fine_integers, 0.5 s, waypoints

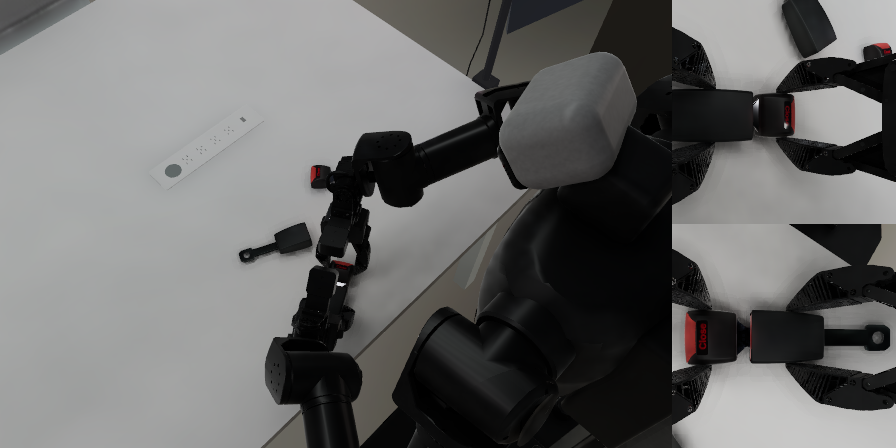R 392 45 22, -11 19 -98, 86 51 0, 50. L 348 119 21, 34 -59 -73, -87 -50 0, 49. Camera -40 489 1216, 37 -37 -85, -70 -71 0
39177,4532,2245,-14628,-25553,-1668,5038,34837,11913,2101,22686,-13160,8987,4866

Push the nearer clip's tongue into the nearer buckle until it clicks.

38673,5335,2106,-14683,-25538,-1623,970,34620,12161,2036,22818,-13161,8767,441
